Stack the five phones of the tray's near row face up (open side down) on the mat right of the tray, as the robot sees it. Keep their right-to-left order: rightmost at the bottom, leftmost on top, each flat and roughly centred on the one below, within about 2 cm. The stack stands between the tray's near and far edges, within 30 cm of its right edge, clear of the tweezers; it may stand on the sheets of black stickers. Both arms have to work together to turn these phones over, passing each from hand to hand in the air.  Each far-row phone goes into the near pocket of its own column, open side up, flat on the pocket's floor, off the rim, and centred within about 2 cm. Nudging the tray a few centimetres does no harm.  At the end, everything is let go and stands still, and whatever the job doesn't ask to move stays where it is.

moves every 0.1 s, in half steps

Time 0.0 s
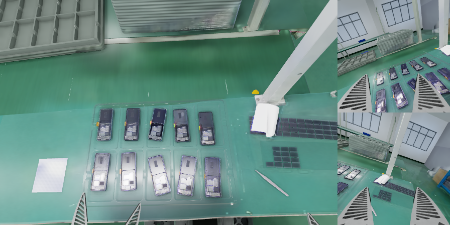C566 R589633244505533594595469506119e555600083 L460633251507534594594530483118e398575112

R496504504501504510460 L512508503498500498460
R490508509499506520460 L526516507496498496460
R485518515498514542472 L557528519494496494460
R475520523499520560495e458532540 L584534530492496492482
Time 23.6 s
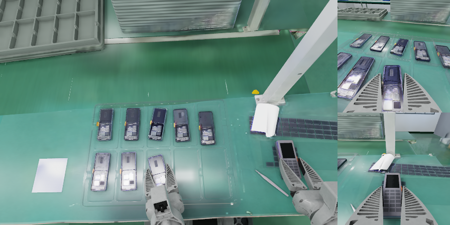C566 R590677280499557582600500501050e605631129 L482680275480562576597500526056e460638137

R500506500 L496510500e512498491
L498506498e512498491
L500506496
L500504496
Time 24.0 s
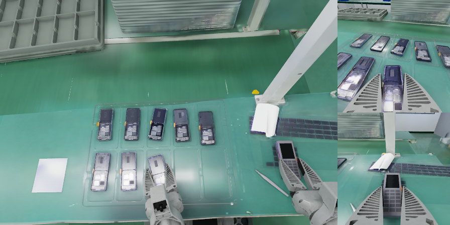C566 R590678280499557582600500501050e605631129 L481681275480561576597500526056e461638136

L500504496
L500504496
L500504496
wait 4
R500500500500500500520 L500500500500500500486
R500500500500500500520 L500500500500500500486
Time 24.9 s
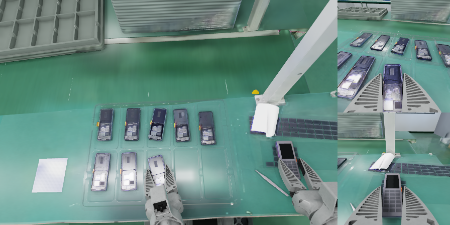C566 R590678280499557582600500501055e605631129 L481681275480562576597500526052e461637136

R500500500500500500513 L500498502500500500491
L500498502500500500491
L500498502500500500491
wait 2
R500488500
R500476500
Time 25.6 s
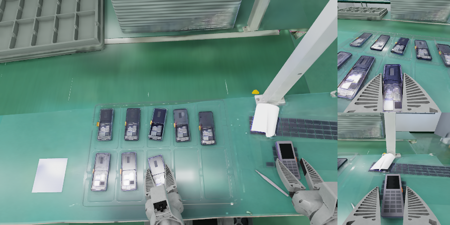C566 R590677280499557582600500501068e605631129 L481681275480562576597500526051e461638136

R502482500e502500506 Le492500502
R488474499499500510500 L500484500
R490478499499500510500e494504504 L498484500e496500504
R484468499501500514500 L500476502
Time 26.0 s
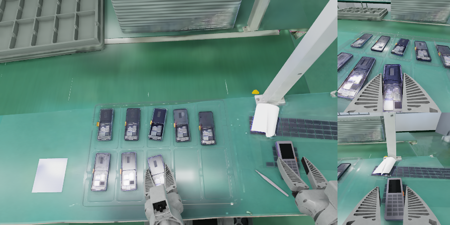C566 R588672280496557582600506501068e604631130 L481679275479562576597500526051e461638137

R486478497501500510500e490504503 L500484502e498502504
R456482494500502532500 L510456505503502490490
R462492492497502528500e476508493 L508460504501502490490e504500504
R490502495499500510500e492502494 L502480504e492502508
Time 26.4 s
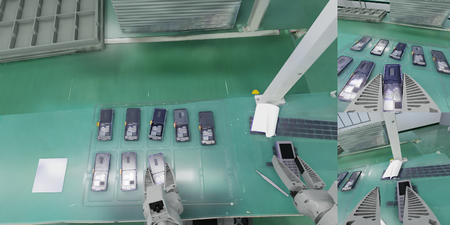C566 R582668280487555582598521501068e600633130 L482674275483563576597496525051e461638137

R466498492499500528500 L506460504502500492490
R431488490499502556500 L531450516506506460490
R417482488500504568500 L553460525510510429490
R417482490500506568500 L559472521510512421490
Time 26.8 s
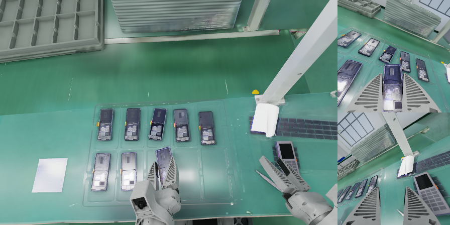C566 R567664279468546583583556501068e592635128 L489666279509560579590462519051e462637135

R417484488500506568500 L561476521508512421490
R419482490500504568500 L563478521506512422490e490500495
R417484488500504568500 L565476525508512421490e468502506
R417484490500504568500 L550480529508510423490
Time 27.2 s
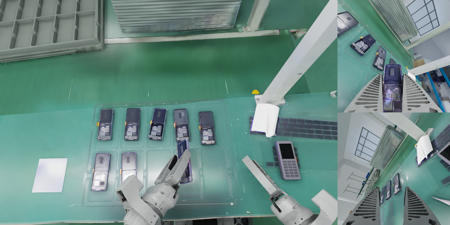C566 R549659277451525584547588500068e579636125 L503660283547538579555417508051e461637134

R417484490500504570500 L551480527506510424490
R414484494499504566500 L553480527506510426490e460508538
R410484501499504562500 L553480525508512427490e455508550
R421490516498502538500 L535500518504506458490
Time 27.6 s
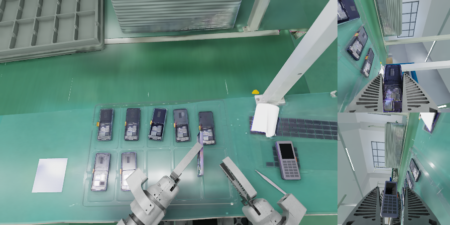C566 R530656276446503584505600500068e566635125 L514656287565505576507400500050e456638141

R436496531499502516500 L537500512501502480490
R458496530 L522494507501500490490
R471496522 L502500506e480498503
R487498513 L496502506e478498501
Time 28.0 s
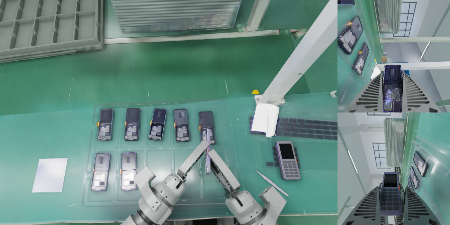C566 R521655281447500585500600500068e560636129 L519654288566499575499400499050e455639143

R496502504 L492510502
L494506500
L496506500
L498504500
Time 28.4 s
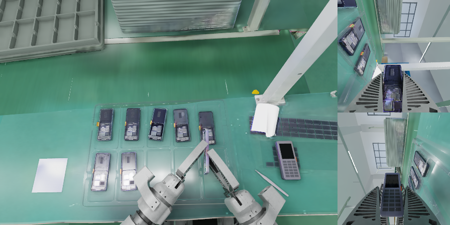C566 R521655281447500585500600500068e560636129 L518655288566499575500400500050e454639143

hold
hold
hold
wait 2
R500500500500500500474
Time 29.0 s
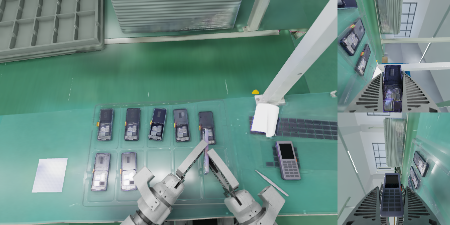C566 R521655281447500585500600500060e560636129 L518656288566500575500400500050e454639143

R500500500500500500474
R500500500500500500491
R500500500500500500493
R502500500500500500493
R502500500500500500492
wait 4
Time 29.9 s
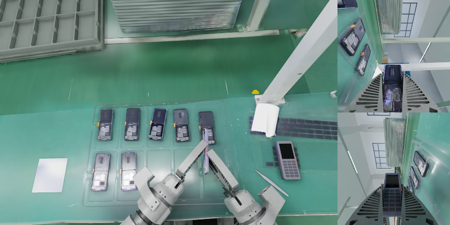C566 R521655281447500585500600500050e560636129 L518656288566500575500400500050e454639143

L500500500500500500514
L500500500500500500506
hold
hold
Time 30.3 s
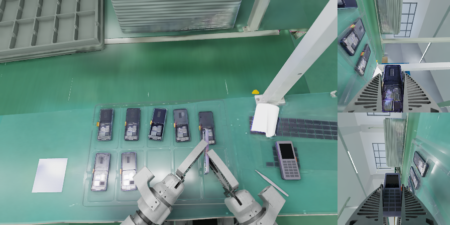C566 R521656281447500585500600500050e560636129 L518656288566500575500400500057e454639143

hold
hold
L488500501
L478500501
R516500499 L456504498499500512500
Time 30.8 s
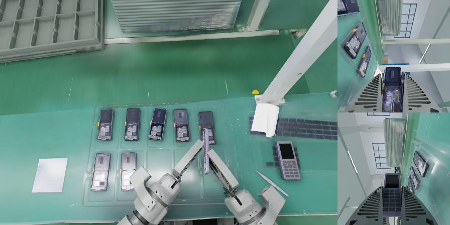C566 R522656281447500585500600500050e561636129 L514656288565501576501400500056e452638142

R534500498 L440506495499500520500
R564506497501498472490 L429510484500500542500
R588510497499496446490 L425522474497500562500
R598508495500496432490 L420522470498500568500
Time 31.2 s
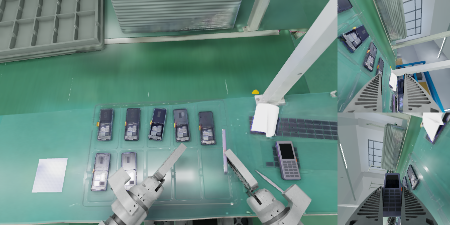C566 R535657282448511585518598499050e568637129 L501659286561519576528404502056e446637139

R598512493500496426490 L420522468498500568500e448480471
R598514493498496424490 L420522468498498570500e449478477
R600512495498496422490 L418522470498498570500
R600510497500494422490 L420520472498498568500
